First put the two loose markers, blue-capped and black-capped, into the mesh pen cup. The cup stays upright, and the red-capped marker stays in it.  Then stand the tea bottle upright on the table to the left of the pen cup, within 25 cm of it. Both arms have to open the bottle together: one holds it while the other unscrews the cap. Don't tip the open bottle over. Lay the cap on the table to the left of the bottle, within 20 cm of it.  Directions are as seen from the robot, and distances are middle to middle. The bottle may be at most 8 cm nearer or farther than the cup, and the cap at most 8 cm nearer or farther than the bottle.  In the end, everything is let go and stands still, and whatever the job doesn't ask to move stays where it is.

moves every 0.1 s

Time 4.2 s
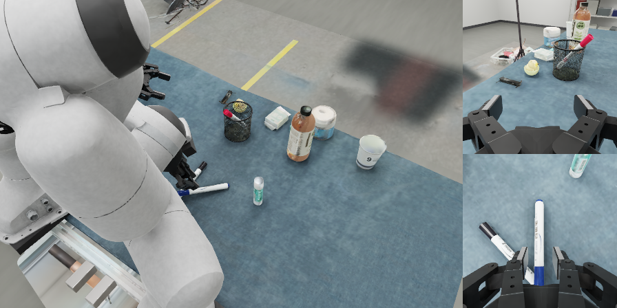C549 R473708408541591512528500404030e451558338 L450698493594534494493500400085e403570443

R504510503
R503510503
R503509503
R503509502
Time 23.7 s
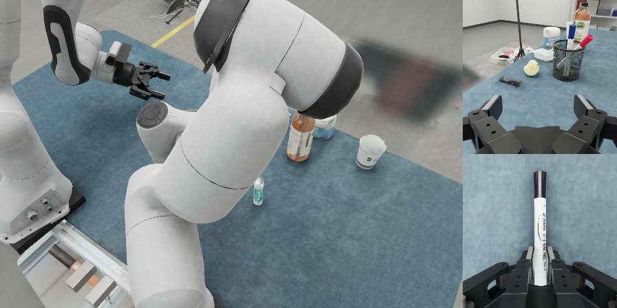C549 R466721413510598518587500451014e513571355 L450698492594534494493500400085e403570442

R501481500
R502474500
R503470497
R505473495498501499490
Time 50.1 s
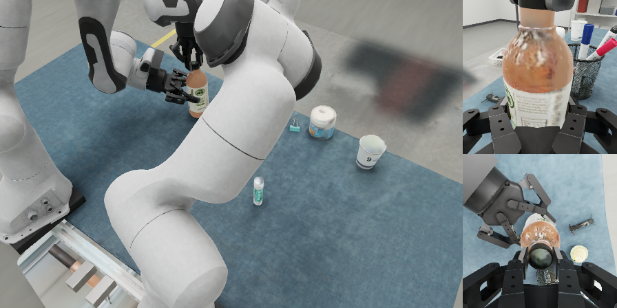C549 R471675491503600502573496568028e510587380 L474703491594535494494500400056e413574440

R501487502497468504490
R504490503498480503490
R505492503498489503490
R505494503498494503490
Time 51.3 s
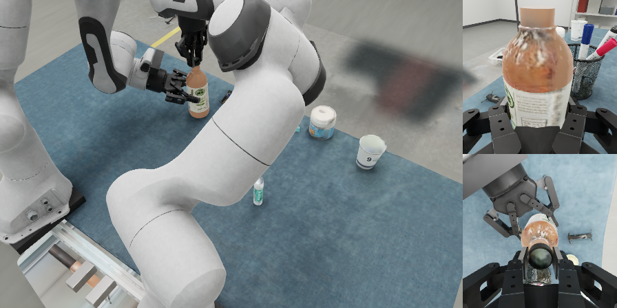C549 R471672491499600500556500583028e513590380 L474703491594535494494500400056e413574440

hold
hold
hold
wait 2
L500499501500500500529
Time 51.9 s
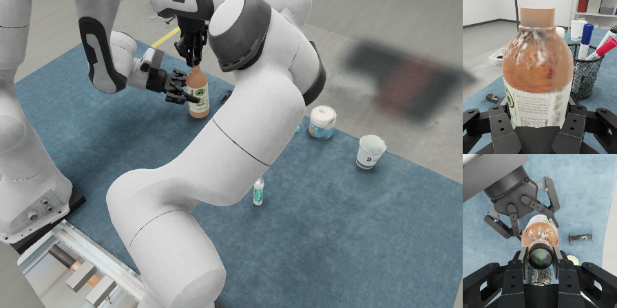C549 R471672491499600500555501583028e513590380 L474703491594535494493500400056e413574440

L500499501500500500529
L500499501500500500529
L499500501500500500522
L498503500499500500514
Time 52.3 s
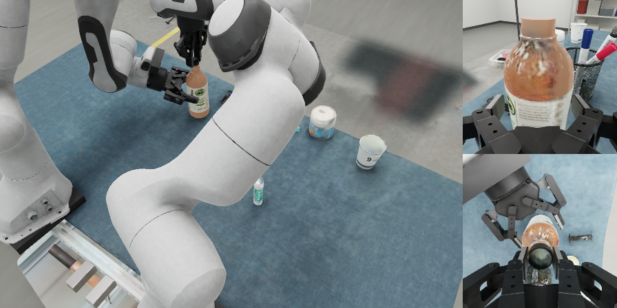C549 R471672491499600500555500583028e513590380 L475701491594534494493501400083e412573440

L497505500499500501505
L498505500
L499505500
L500504500
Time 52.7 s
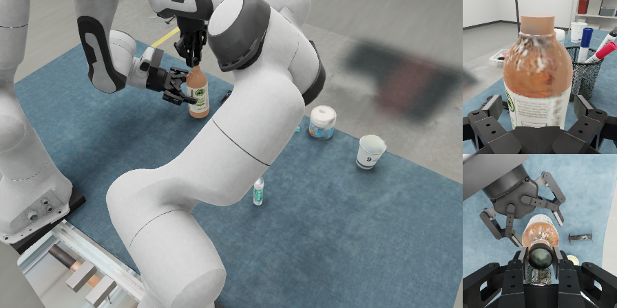C549 R471672491500600500555500583028e513590380 L474701491594534494494500400085e412573440

L500504501
L500504501
L500504501
L500503501
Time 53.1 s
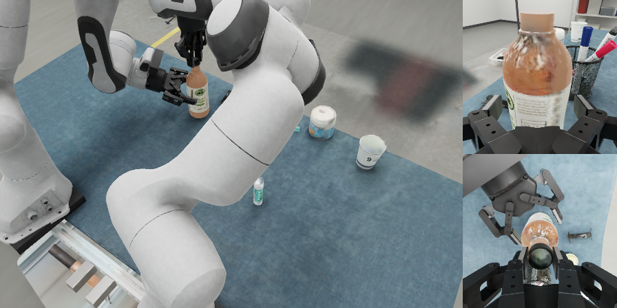C549 R472672491500600500555500583028e513590380 L474702491594534494494500400085e412573440

L501502501
L501501501
L502500501
L502500501
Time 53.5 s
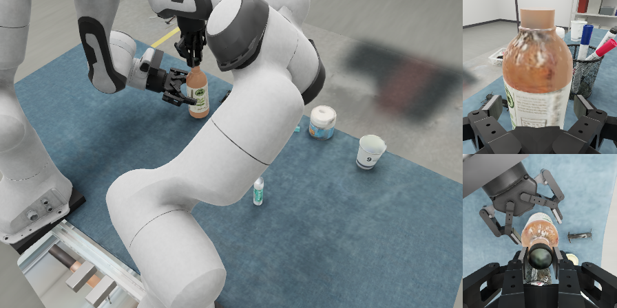C549 R471672491500600500555500583028e513590380 L474702491594535494494500400085e412574441

L491498502
L481495502
R492495506 L464491502
R485491510 L451486501
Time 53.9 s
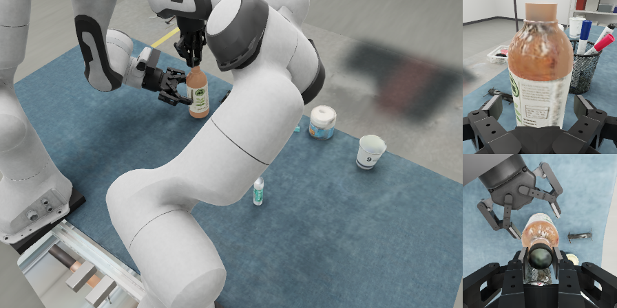C549 R471672491500600500555500583028e512590381 L469703492593537493492499400085e410573442

R473490519 L440482492
R464490526 L435478482501499498500
R450494535 L430477469502499498500
R440499542 L428476459503499499500
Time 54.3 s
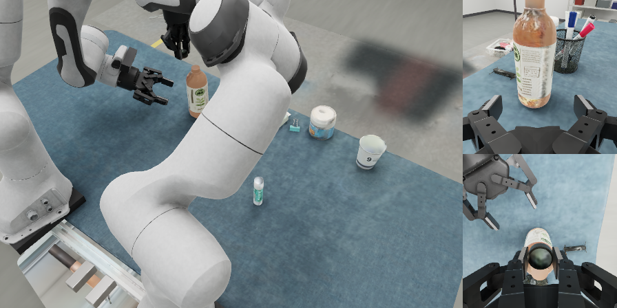C549 R460669498502600503555496584028e504591387 L449702490591540492492497400085e403570443

R441521541497501502490 L434476457503499498500
R447544538496501503490 L441477458503499498500
R469571526495502504490 L457479466503498497500
R489589516495502504490 L471482473504499497500
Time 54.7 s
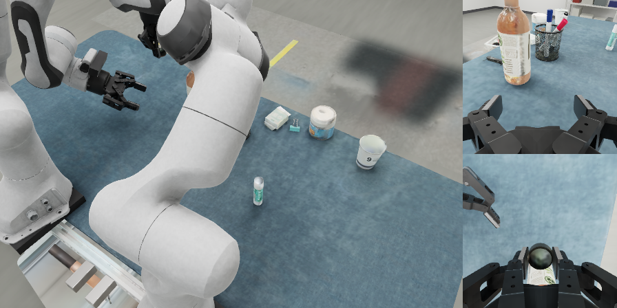C549 R444677507504600502555497584028e492599397 L430699481591541492492496400085e392564440

R502597511497502504490 L486486482504499497500
R506597509499501504490 L496490487504500498500
R503585507500501504490 L500493491504500499500
R499573504500500503490 L501494492503500499500
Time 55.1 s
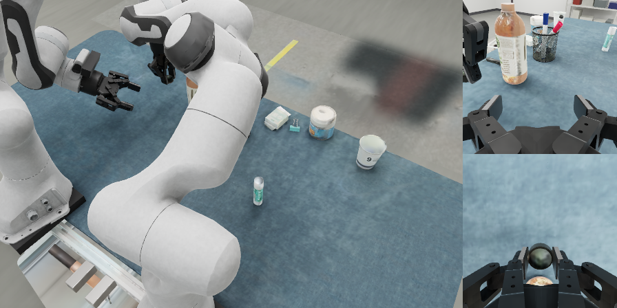C549 R447704508502600499556499583028e493610402 L428697479591540492493497400085e388563438

R495554504 L501495492503500499500
R494540504 L501495492503500499500
R494530506 L501495493503500499500
R495526507 L501495495
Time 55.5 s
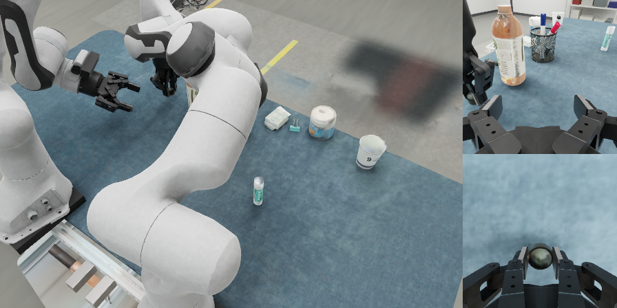C549 R447714507502600499555500583028e492616403 L428697477592540493493499400085e387562437

R496524507 L501497497
R496524506 L501498499
R496521506
R496517505
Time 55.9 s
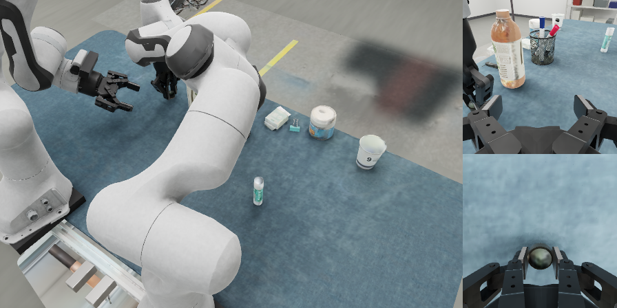C549 R447717507502600499555500583028e492617404 L428696476592539494493500400085e386561435

R496514505501501502518 L500502501
R496512505501501502518 L500502501
R496512505501501502518 L499502502
R496512505501501502512 L499502502
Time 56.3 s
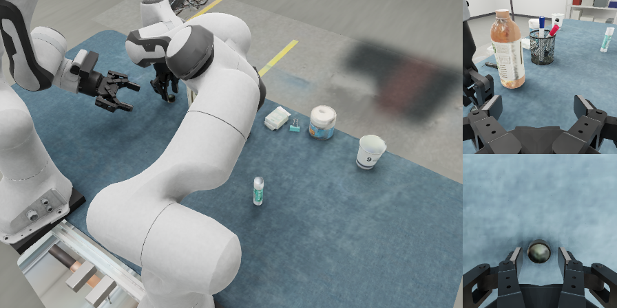C549 R446718508502600500556499583044e492618404 L428696476592539493493500400085e386561435

R497511504 L499502502
R497509503 L500502502
R498504502 L500502501
R498500501 L500502501
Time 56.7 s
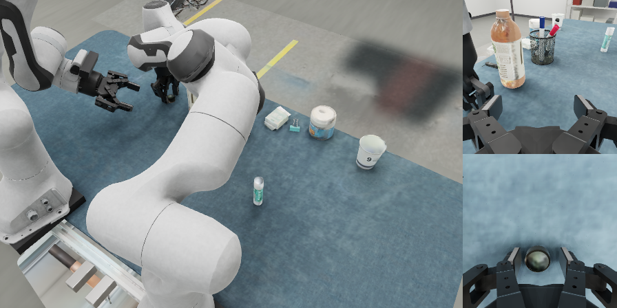C549 R446722509501600500556500583046e492621405 L428696476592539494493500400085e386561435

R498497501 L500502501
R498496500 L500502501
R499497499 L500502501
R501499498
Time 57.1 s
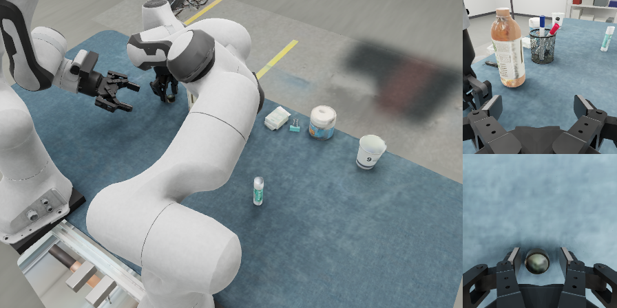C549 R445721509500600501556500583046e492621405 L428696477592540493493500400085e386561436

R502500498
R502500498
R502500498
R502500498 L502499500
R502500498 L502499500
R502490498 L502499500
R502480498 L502499500
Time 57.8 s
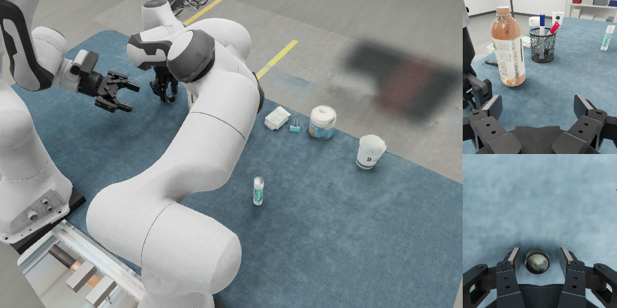C549 R445720509500600501556500583046e492621405 L428696477591540493493500400085e386561436

R501463498
R501447498
R499429498
R497419497
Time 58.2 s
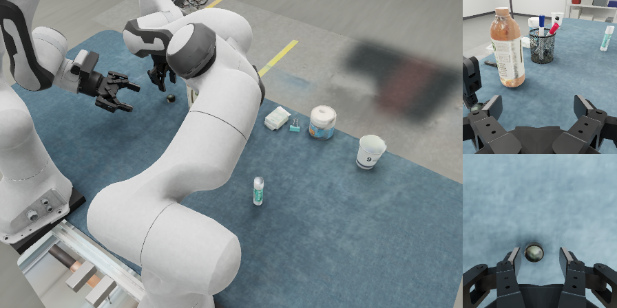C549 R445707511500600502557498582046e492616403 L428696477592540493492500400085e386561436

R496421496
R495427495497499500500
R497446494497498500500
R497461494497498501500
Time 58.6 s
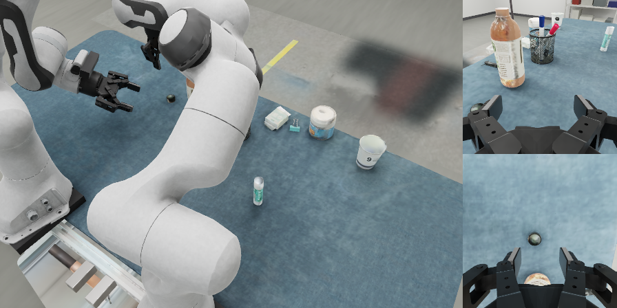C549 R444687512501600503558497582046e490607401 L428696477592540493492500400085e386561436

R497479494497498501500
R497490494497498501500
R497495494497497501500
R496496495497497501500
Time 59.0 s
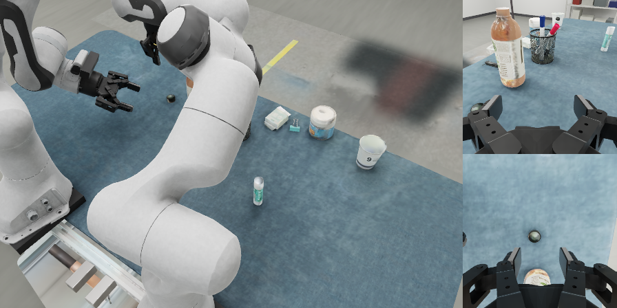C549 R444684512501600502558497582046e490606401 L428696477592539493493500400085e386561436

R496496495497497501500
R496496495497498501500
R497496497
R499496498
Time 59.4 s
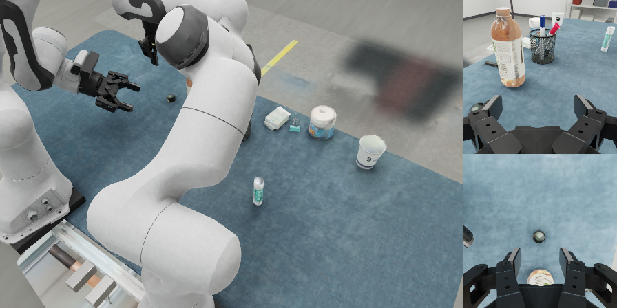C549 R443684511500600500556500583046e489606401 L428696477592540493493500400085e386561436

R501497499
R502498500
R502499500
hold
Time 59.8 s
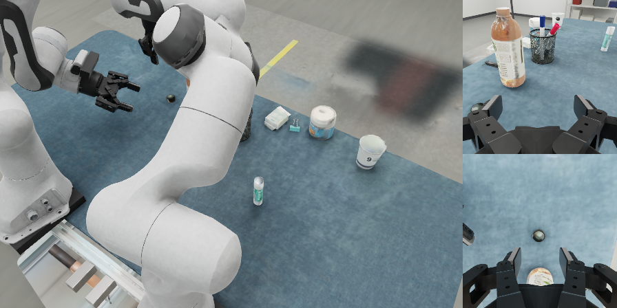C549 R443683511500600500556500583046e488605401 L428696477592539493493500400085e386561436

hold
hold
hold
hold
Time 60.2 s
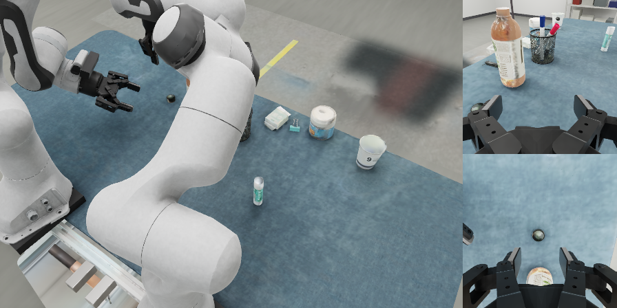C549 R443683511501600500556500583046e488605401 L428696477592539493493500400085e386561436

hold
hold
hold
hold
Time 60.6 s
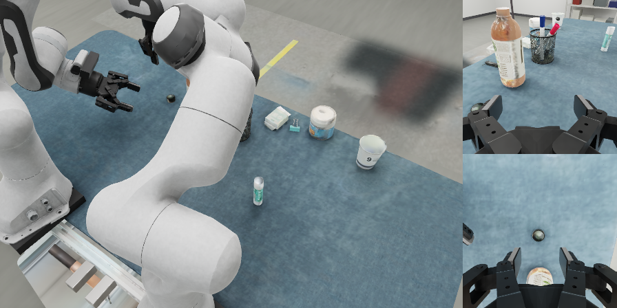C549 R443683511501600500556500583046e488605401 L428696477592539493493500400085e386561436

hold
hold
hold
hold
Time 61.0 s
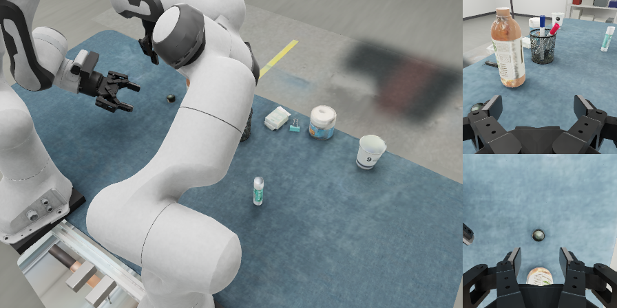C549 R443683511501600500556500583046e488605401 L428696477592539493493500400085e386561436

done
